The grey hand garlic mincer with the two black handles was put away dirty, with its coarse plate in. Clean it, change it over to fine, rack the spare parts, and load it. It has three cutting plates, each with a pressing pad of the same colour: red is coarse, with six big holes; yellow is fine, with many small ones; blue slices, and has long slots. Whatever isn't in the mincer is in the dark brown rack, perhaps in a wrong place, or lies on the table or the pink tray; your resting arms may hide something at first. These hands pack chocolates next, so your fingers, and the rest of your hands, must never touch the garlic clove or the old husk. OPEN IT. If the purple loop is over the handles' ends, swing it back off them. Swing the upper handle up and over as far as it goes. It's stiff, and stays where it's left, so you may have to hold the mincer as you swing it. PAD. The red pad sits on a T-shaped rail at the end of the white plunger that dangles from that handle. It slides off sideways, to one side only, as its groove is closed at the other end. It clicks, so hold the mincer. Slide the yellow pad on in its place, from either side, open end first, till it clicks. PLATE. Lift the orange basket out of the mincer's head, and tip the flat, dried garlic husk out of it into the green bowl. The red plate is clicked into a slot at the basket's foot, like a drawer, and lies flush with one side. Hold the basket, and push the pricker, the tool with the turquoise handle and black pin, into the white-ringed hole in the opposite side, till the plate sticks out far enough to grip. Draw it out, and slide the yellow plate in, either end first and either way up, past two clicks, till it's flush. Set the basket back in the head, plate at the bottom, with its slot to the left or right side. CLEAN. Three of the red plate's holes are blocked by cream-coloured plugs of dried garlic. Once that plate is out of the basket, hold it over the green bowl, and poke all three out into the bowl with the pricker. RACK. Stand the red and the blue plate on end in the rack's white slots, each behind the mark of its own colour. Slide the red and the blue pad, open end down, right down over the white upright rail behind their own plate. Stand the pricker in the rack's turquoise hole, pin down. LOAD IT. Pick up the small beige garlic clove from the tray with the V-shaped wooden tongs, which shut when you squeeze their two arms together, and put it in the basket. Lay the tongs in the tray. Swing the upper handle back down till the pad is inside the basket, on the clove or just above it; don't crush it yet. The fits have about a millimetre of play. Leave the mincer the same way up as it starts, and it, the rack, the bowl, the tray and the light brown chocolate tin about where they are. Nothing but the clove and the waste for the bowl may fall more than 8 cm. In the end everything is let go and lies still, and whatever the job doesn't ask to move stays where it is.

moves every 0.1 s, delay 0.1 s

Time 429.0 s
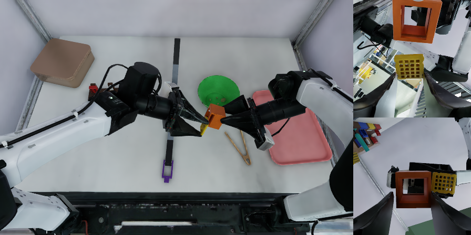C564 R532631311412545485492454411046 L518621301593535492534419547035

R499499497491502500490 L509496498499503495490
R499500496494501500490 L506491495501503496490
R499500497496501500490 L504487493502504495490
R499500497497500500490 L504488493502504496490
R499500497 L504488492502504496490
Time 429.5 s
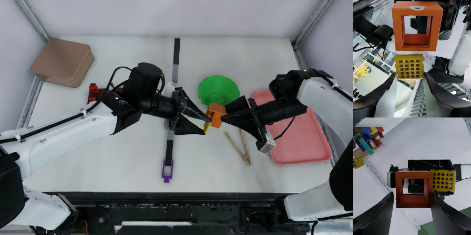C564 R532631311412544484488447416046 L520623302594533491533420550035

R500500498 L503490494502503496490
L503491496502502497490
L501493498
L500495500
L500496500
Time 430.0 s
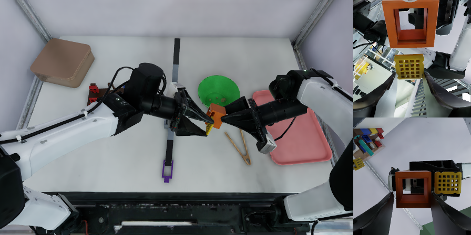C564 R532631311412544483488445417046 L521621300595530488532418548035

L500496500
L500497500
L500497500
L500497500
L500497500
L500497500
L500497501
L499498500
L499498500
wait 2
L500502501
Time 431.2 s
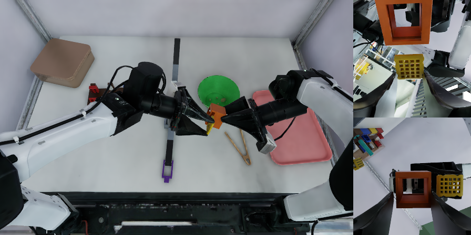C564 R532631311412544483489445417046 L521620300595529489531418547035

L500503501
L500503501
L501504503
L503506505
L503506505
L503508508500498500490
L503510510
L504512511499497501490
L503513511499497502490
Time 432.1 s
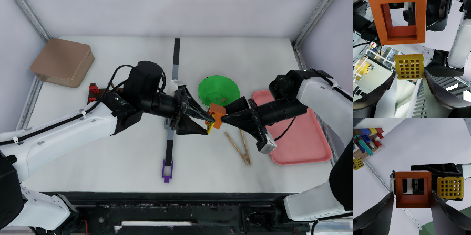C564 R532631311412544483489445417046 L521619300595528489530417546035

L503514510498497502490
L502513510499498502490
L502513509499498502490
L502513509499498502490
L502513509498498502490
L502511508499498502490
L502507505
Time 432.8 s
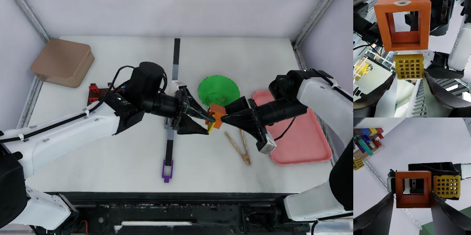C564 R532631311412544483489445417046 L522621301595529489531418547035

L500501503
L500498502
L500498501
L499499501
hold
L499497497
L499495494500501499490
L499496497
L499498500
L499499501
L499498501
hold
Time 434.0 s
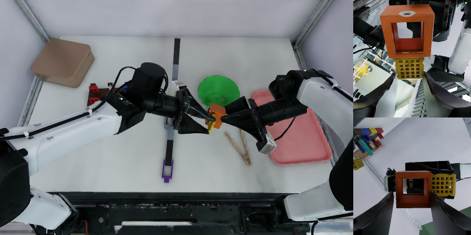C564 R532631311412544483489445417046 L523622303595530491531418548035

hold
hold
hold
hold
hold
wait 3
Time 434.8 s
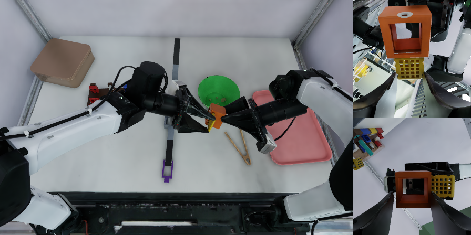C564 R532631311412544483489445417046 L522622303595529490530418548035

hold
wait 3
L500501500500499500490
hold
L500502501
L500503502
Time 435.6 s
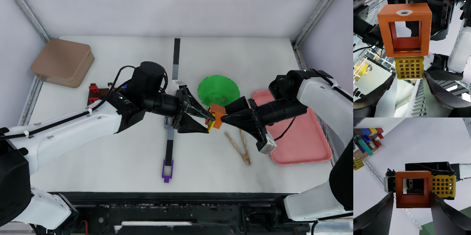C564 R532631311412544483489445417046 L522622303595529489530417547035

L500503502
L500504503
L500504503
L500504503
L500503503
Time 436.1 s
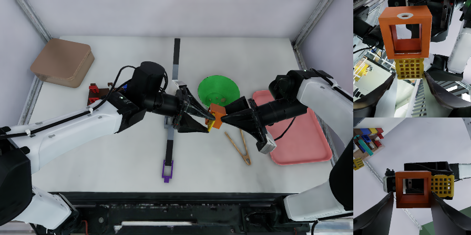C564 R532631311412544483489445417046 L522622303595529490530417548035

L500503503
L500502503
L500502503
L501501502
L501501502
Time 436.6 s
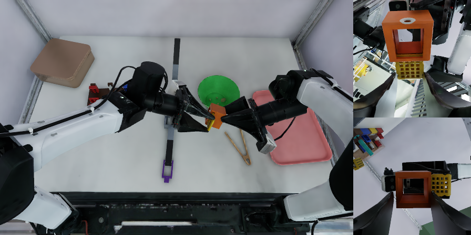C564 R532631311412544483489446417046 L522623304595529490530418548035

hold
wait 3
L500502503
L501503505
L501504507
L501505507
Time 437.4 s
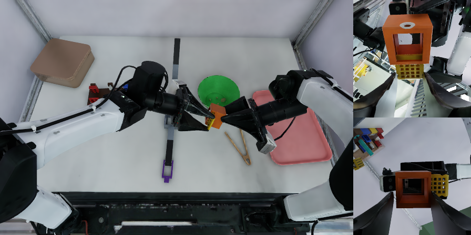C564 R532631311412544484489446417046 L523624305595529490530418548035

L501506508
L501507510
L501506508
L500505507
L500503503
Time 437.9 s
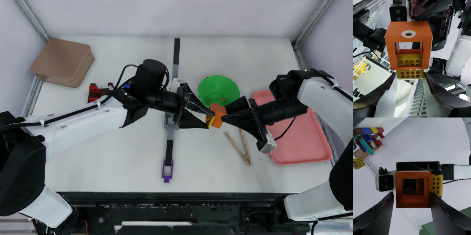C564 R532631311412544484488446417046 L523625308595528489530418549035

L500502501
L500502501
L500502501
L500502501
L500502501
L500502501
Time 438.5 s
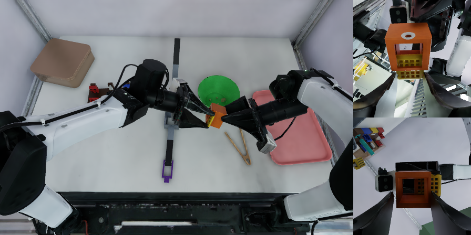C564 R532631311412544484488446417046 L523625308595528489530418548035

hold
hold
L500501501499499501514
L500501501499499501514
L488498502500500501512
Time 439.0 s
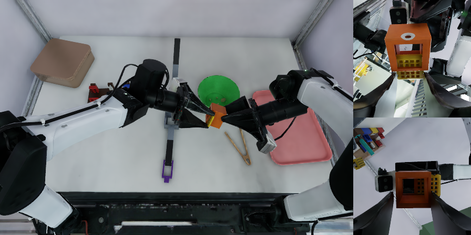C564 R532631311412544484488446417046 L523625308595529490530417548042

L476493502
L473492501503503500533
L474488497507506500533
L481485491513512499524
L486482489518516498500
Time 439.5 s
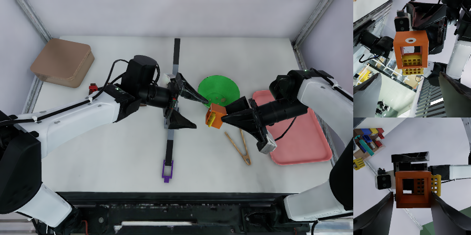C564 R532631311412544484488445417046 L517627313594532494531416545080

L487481492523519497500
L487485493525520497500
L488493493527522498500
L489500493527523499500
L491505491519519499500
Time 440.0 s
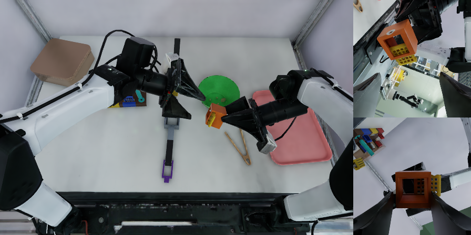C564 R532631311412544484488445417046 L514620315594534489534406508081

L492505488510515499500
L492504487503511499500
L495500489499508499500
L496497491498506498500
L497495491497505498500
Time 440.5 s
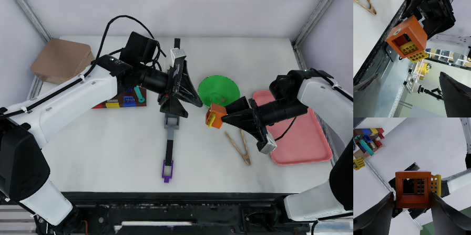C564 R532631311412544484488445417046 L513623314591538484536408488081

L498495491501508497500
L500495492505510497500
L501496496517516495500
L502498498527521494500
L502500497524519494500
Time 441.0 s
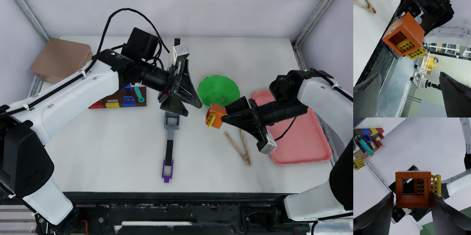C564 R532631311412544484488445417046 L513621314591537479532408475081

L500502493518515496500
L498504490508510498500
L499502490503507499500
L501501492501505499500
L502500492500504499500
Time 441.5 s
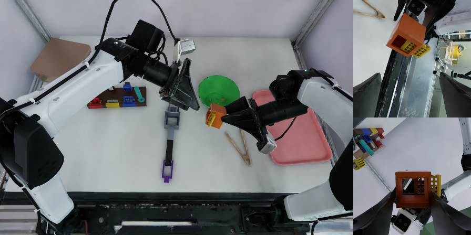C564 R532631311412544484488445417046 L512622316589539476524415453081

L502499493499504499500
L503498493499503499500
L506499494508509496500
L508500496518515494500
L512502497526520491500
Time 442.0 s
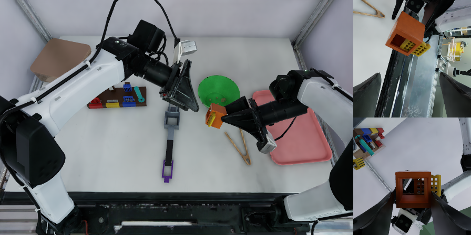C564 R532631311412544484488445417046 L513621315588538472519418446081

L514505498531522490500
L513507496530522490500
L513507495529521490500
L508506496520515493500
L503504496511509496500
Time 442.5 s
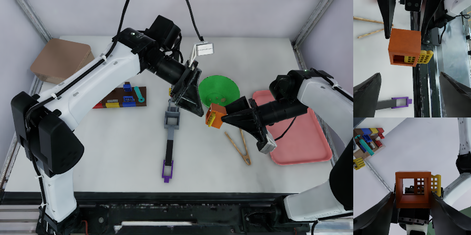C564 R532631311412544484488445417046 L519623315585539465495439421081

L499503497505505498500
L499501498
L499500498
hold
hold
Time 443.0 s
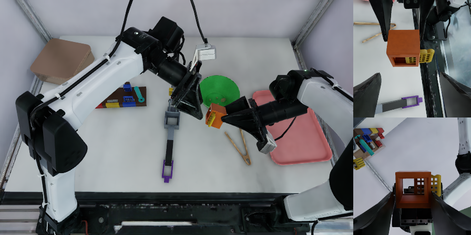C564 R532631311412544484488445417046 L519623315584540463488446416081

hold
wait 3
L506503497
L510505494499499499500
L512507494
L512508493
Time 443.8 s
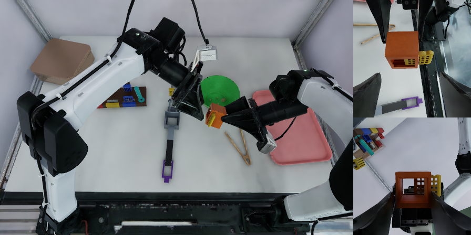C564 R532631311412544484488445417046 L520624314584539462487446417081

L510501495
L509498497
L508499496
L508499496
L507500495
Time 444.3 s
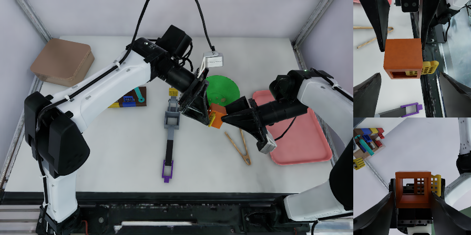C564 R532631311412544484488445417046 L524627312584538461487444418081

L504498497
L502498499
L500496500
L499496500
L499496500
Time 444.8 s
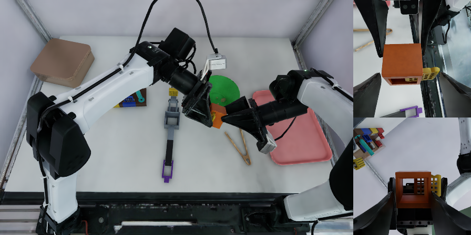C564 R532631311412544484488445417046 L526628311584537460486444418081

L499497500
L498496500
L499495500
L499493500
L500495500
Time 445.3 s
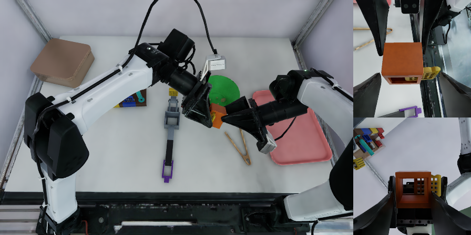C564 R532631311412544484488445417046 L526628311584538461488444418081

hold
L500503501
L500505501
L500504500
L500504500
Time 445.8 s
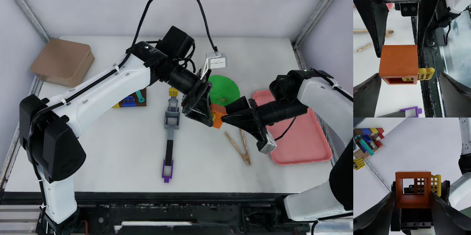C564 R532631311412544484488445417046 L526626311585538463488446417081

L500504500
L500503500
L500503500
L500503500
L500503500
L500503500
L500503500
L500503500
L500503500
L500503500
L500503500498501501488
L500503500498501501488
L500502500498501500491
L500498501
L501494501
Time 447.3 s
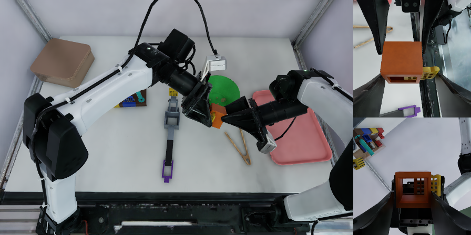C564 R532631311412544484488446417046 L525628311584539462489443418070

L501493501502500498500
L500494504502500498490
L500495506502500498490
L500497507502500498488
L500498506501500498494
R501502500 L500500505500500499490
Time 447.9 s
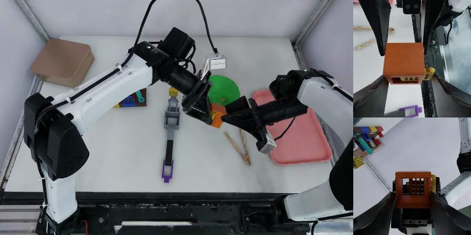C564 R532630311411543484489446417046 L526628312584539462489444418058

R501502500 L500500504500500499493
R501502500 L500500504500501499489
R501502500 L500500504500501499493
R501502500 L500499504499500499489
R501502500 L499498502499500499492
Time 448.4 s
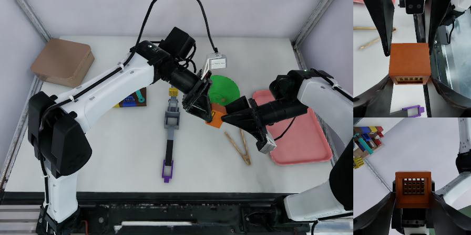C564 R532630311411543484489446417046 L526629313584539462489445417046

R501502500 L500499502500500499492
R501502500 L499498502500500499493
L500498502
R501502500 L500498502
L500499502
L500499502
L500498502
L500498501
L500498501
L499498501
L499498501
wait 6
L500499501500500499516
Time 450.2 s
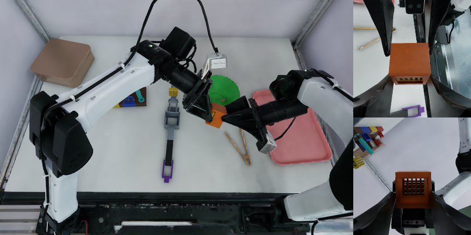C564 R532630311411543484488446417046 L526629313584539462488445418046

L500499501500500499516
L500499501500500499514
R499497501 L501502498
R498495501 L502503495
R498495501500501503490 L502503495
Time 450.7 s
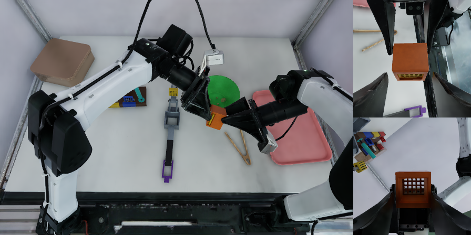C564 R533632311413546483488446417046 L525628315585537462487445417061

R498495501500501503490 L501503496
R498495501 L488498502
R498495501 L476492508
R498495501 L468489510501498503500
R499496501 L465486512502496502500
R492502503509491494490 L463489508503493504500
R485507505519482486490 L463486502505491506500
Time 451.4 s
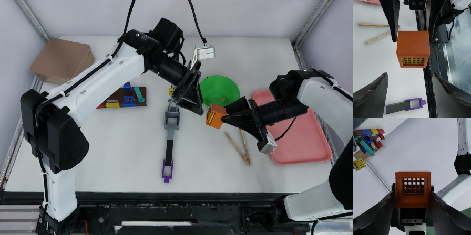C564 R532631311412544483488446417046 L519626318585539465490445417061

R478513509529472477490 L454479498510485508500
R477521512536467470490 L445476501514480510500
R480527516539465467490 L434477505517473513500
R483531519542465465490 L428478511519468514500
R486532522543465464490 L439488512516470513500
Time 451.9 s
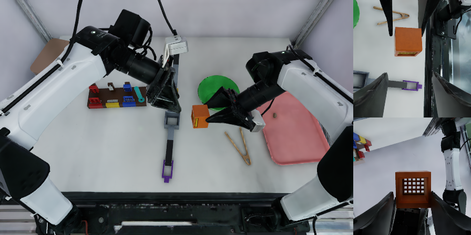C564 R520632313432568475513477404046 L501617316587548485510455411061

R488531524545465463490 L452496511512475511500
R489529527546465463490 L472504512507483508500
R490527531547465463490 L484511512502488507500
R490525534547466463490 L490511512500491506500
R490523539549466464490 L491509510501493505500
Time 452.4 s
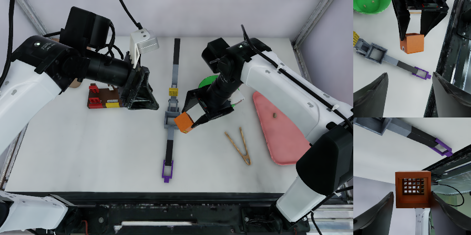C564 R510641315470595491555509417046 L487613317583554510531468411061

R490519541548468466490 L486507508502491504500
R490514544548469468490 L481505507503489505500
R490508545545473472490 L460503504507479506500
R491504545542476475490 L442497501513471508500
R493503543538481479490 L435497499514467508500
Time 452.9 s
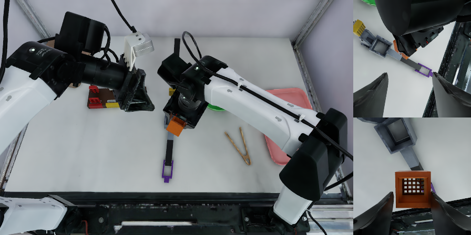C564 R502649318496596527589515456046 L482615316580558518541470414061

R496504539534484480490 L439494501515467507500
R498504535531487482490 L459499508510475506500
R497502533529488483490 L475507513505483505500
R496500531527490486490 L486509515501489504500
R495498530526492487490 L490510514500491504500
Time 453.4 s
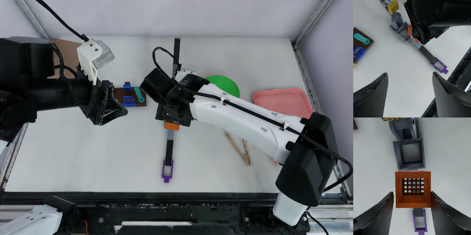C564 R498652323502586550598508483046 L466611313569556546563484424061

R497502528523494489490 L488509512501491503500
R498506526521497491490 L485509510502490503500
R501513524518499493490 L466511504506480504500
R502518523516502495490 L448509499510470504500
R501511522515503497490 L433509494515461504500
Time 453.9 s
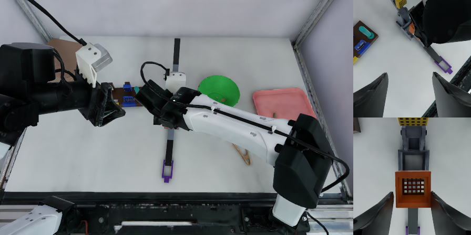C564 R497657326502580560600501495046 L461615313564557552570485430061

R500502521514504498490 L427507493518456504500
R500493520514504499490 L429511496517456503500
R501490519514504499490 L431515498515456502500
R503491518513504498490 L449510505510467502500
R504491517513504498490 L467504509506478502500
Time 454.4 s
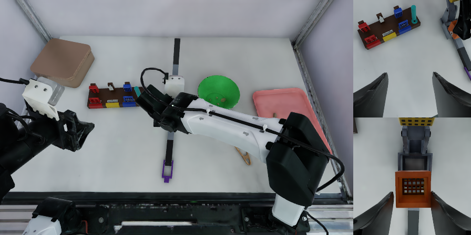C564 R496661327502579562600501496046 L439619305533545583594498465061

R504492515511504498490 L482499513503486501500
R504492513510504498490 L487500512502490501500
R504492510508503498490 L489501510501492501500
R504494507505503498490 L490502509501493501500
R504496504503502498490 L491502508500494501500
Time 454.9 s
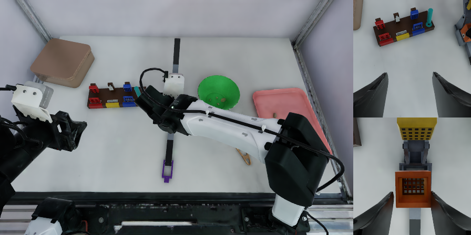C564 R496660330504573568600500494046 L435619306524542588597499475061

R503498502 L493501505500495501500
R502498500 L496499503
R500499500
hold
hold
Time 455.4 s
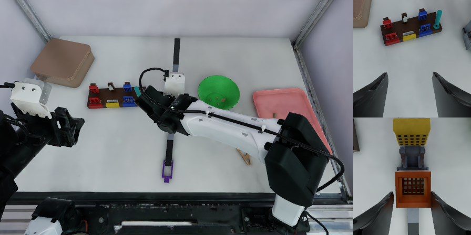C564 R497659331506571570600499492046 L432620308518542589598500480061

L502500499
L502500499
hold
R499499499
R499498499500500500490
R499498499
R498498500
R498497500
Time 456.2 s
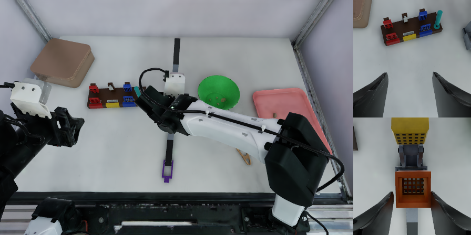C564 R497659331507571570600498492046 L432620308518542589598500480061

R498497500
R498498500
R499498500
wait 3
R500502501
R500505501
R500508501
R500508501
R500508501
R500508501
